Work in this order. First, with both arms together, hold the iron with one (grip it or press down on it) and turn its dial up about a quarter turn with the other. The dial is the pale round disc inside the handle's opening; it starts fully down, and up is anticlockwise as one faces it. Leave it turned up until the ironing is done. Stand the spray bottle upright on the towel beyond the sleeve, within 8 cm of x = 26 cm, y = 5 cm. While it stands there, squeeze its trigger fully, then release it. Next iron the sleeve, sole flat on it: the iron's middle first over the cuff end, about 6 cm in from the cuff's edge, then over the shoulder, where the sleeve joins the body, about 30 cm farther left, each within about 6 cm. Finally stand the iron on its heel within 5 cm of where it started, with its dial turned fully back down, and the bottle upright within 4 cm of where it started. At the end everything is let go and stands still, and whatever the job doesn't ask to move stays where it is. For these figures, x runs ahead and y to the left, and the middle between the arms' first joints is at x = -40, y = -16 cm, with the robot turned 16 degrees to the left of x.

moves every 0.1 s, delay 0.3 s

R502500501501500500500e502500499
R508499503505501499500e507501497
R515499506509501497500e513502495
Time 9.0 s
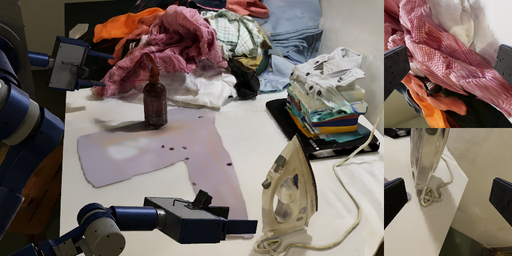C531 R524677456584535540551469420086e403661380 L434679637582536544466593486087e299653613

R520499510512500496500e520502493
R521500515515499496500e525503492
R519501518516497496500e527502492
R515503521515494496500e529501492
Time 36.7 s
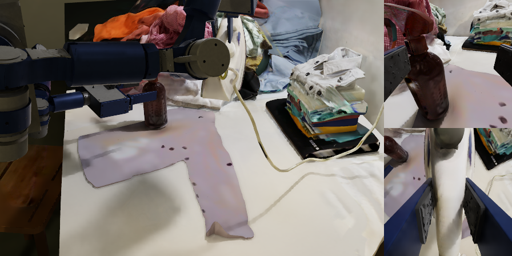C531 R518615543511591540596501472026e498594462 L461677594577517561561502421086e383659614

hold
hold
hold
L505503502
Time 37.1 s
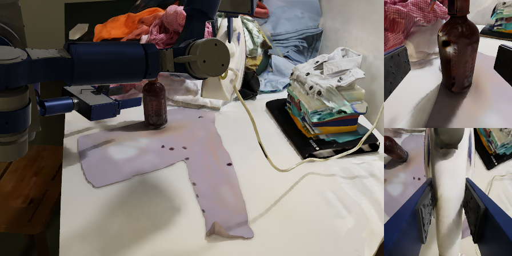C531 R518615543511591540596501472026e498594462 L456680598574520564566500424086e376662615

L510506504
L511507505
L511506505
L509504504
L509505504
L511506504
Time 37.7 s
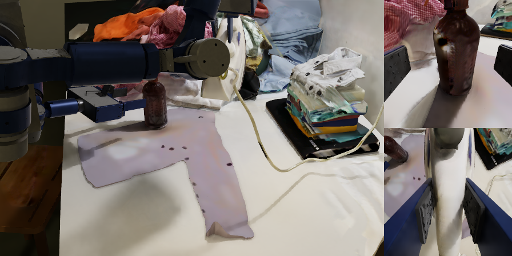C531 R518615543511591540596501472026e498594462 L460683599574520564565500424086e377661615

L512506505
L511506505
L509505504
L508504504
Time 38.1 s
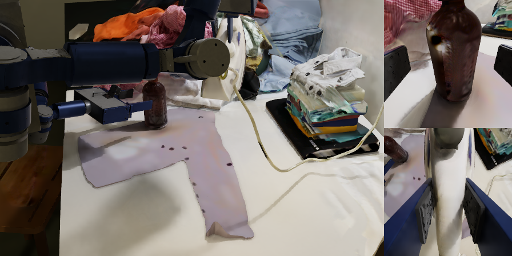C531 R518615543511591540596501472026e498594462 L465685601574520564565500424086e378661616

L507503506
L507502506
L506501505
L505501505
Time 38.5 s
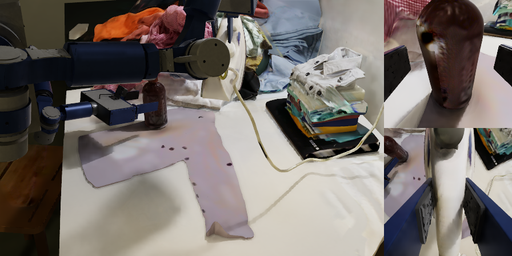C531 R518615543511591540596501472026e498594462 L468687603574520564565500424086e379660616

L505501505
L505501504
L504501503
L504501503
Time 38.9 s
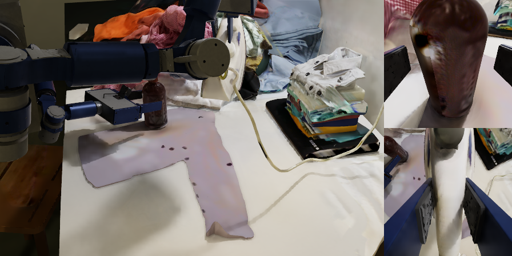C531 R518615543511591540596501472026e498594462 L470687605574520564565500424086e380659617

L503501504
L503501503
L503501503
L503501502
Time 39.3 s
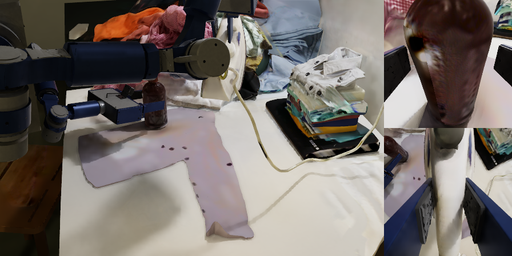C531 R518615543511591540596501472026e498594462 L472688606574520564565500424086e380659618

L503501502
L503501503
L503501503
L503501503
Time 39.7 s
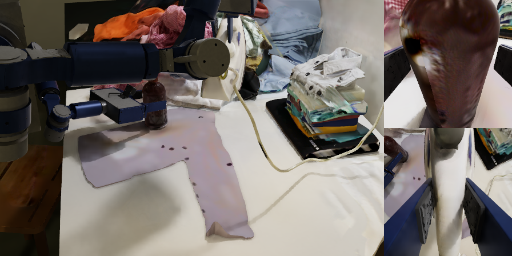C531 R518615543511591540596501472026e498594462 L473688607574520564565500424086e381658618

L503501503
L503501503
L502500502
L501500501500500500474
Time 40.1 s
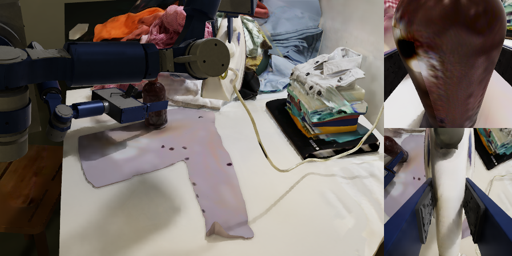C531 R518615543511591540596501472026e498594462 L475689609574520564565500424086e381658618

L500500500500500500474
L500500500500500500489
L500500500500500500490
L500500500500500500490
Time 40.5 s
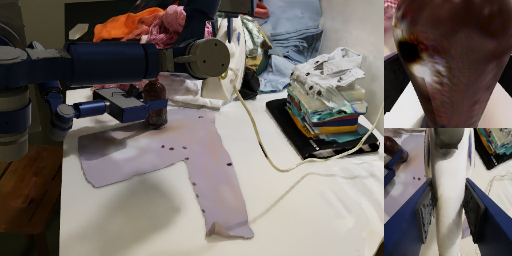C531 R518615543511591540596501472026e498594462 L475689609574520564565500424071e381658619

L500500500500500500490
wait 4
L500494500
L500488500
L500480500
L500473500
L501483500
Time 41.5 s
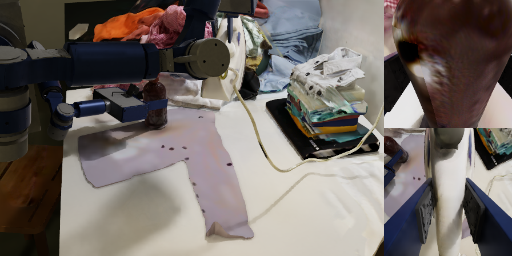C531 R518615543511591540596501472026e498594462 L475687609574521563565500424070e382657619

L501495501
hold
hold
hold
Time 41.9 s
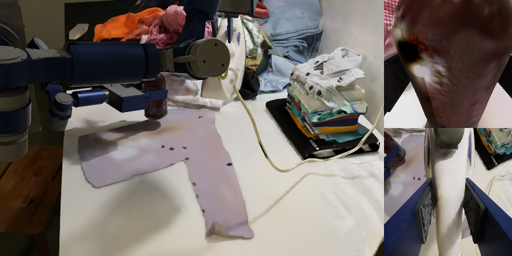C531 R518615543511591540596501472026e498594462 L475681609574521563565500424070e383656620

L503500499e501500499
L512499496500502499490e504499498
L524499491500505497490e506498496
L536499487501508496490e509498494
L545498484501510496490e512497492
L551498482500511496490e515496491
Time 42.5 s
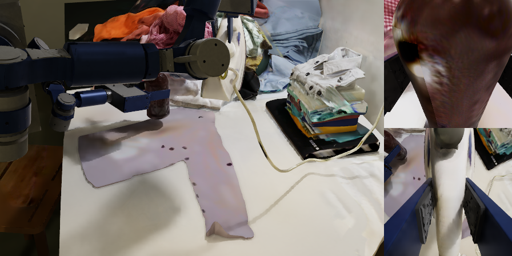C531 R518615543511591540596501472026e498594462 L480681608576519562563499422070e384655620

L554498480500512497490e516495489
L556498478501513497490e517495488
L556498478501513498490e518494487
L553500480501513500490e518493487
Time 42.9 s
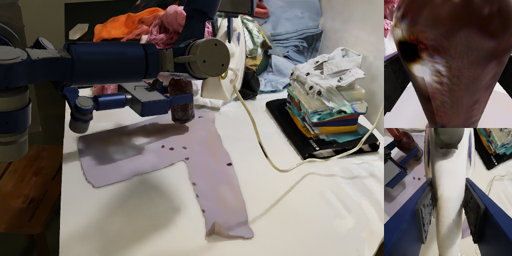C531 R518615543511591540596501472026e498594462 L501681600586515548549497413070e390654616

L549502481501513501490e517493487
L544503483501512502490e516493487
L539504485501511503490e515493487
L533505488501509503490e514493488
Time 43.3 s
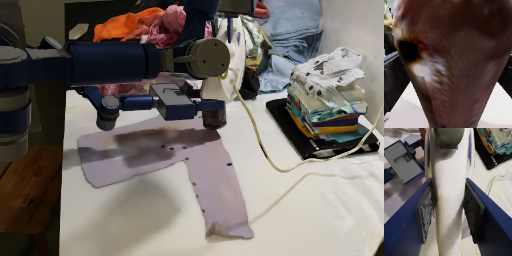C531 R518615543511591540596501472026e498594462 L524681591594514531531498405070e396651611

L526505490500508503490e512493489
L520505492500507503490e509495492
L513504495500504503490e506496494
L507502497e504498496
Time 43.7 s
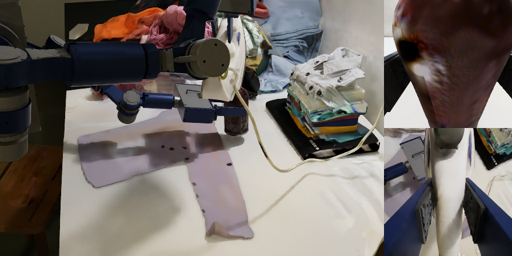C531 R518615543511591540596501472026e498594462 L538684586597518517518500402070e402649606

L503501499e501499499
hold
hold
hold
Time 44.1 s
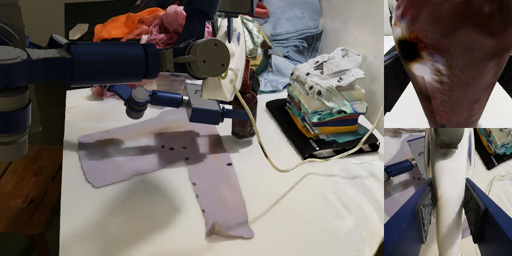C531 R518615543511591540596501472026e498594462 L541685585597521514514500401070e404647604

hold
L500502500
L500504500
L500504500
L500504500
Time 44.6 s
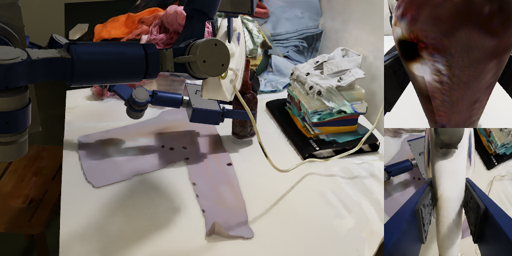C531 R518615543511591540596501472026e498594462 L542685585597521514514500401070e404647604

L500504499
L500504499
L500504500
L500504500
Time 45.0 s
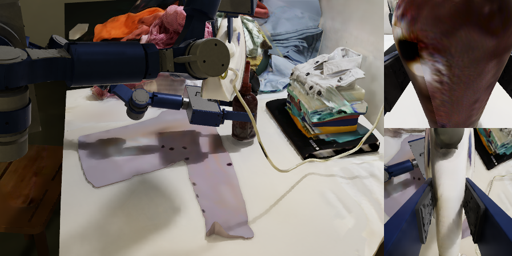C531 R518615543511591540596501472026e498594462 L542687585597521514514500401070e404648603

L500505500
L500504500
L500504500
L500504500
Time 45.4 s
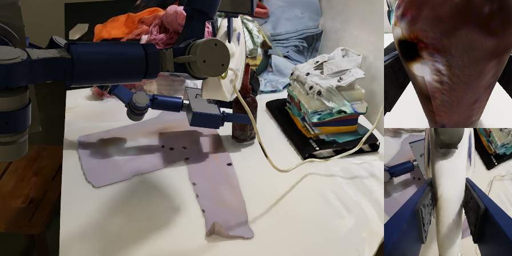C531 R518615543511591540596501472026e498594462 L542689585597521514514500401070e404648602

L500504500
hold
hold
hold
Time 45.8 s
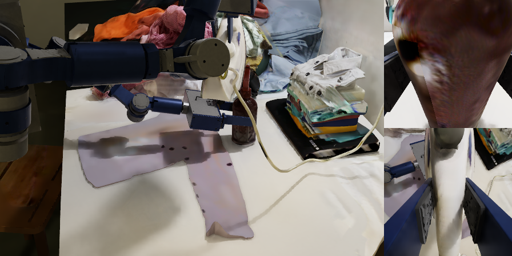C531 R518615543511591540596501472026e498594462 L542690585597521514514500401070e404648601

hold
L500500500500501500517
L500500500500501500517
L500500500500500500508
hold
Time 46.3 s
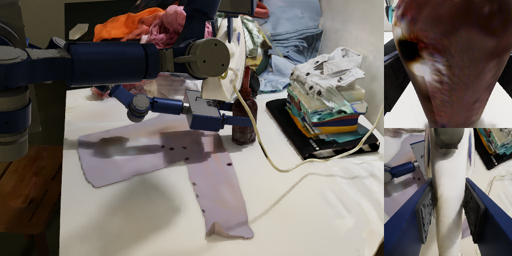C531 R518615543511591540596501472026e498594462 L542690585597520513514500401079e404648601

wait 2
L491494499
L482487498
L470479498
L462473496
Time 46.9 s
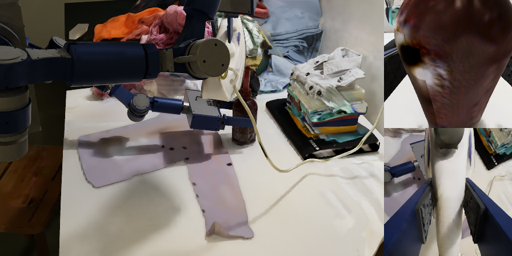C531 R518615543511591540596501472026e498594462 L541689584597520513513501401086e402649604

L477477503499505503500
L496481508500510506500
L503480511500511506500
L503479508499512506500
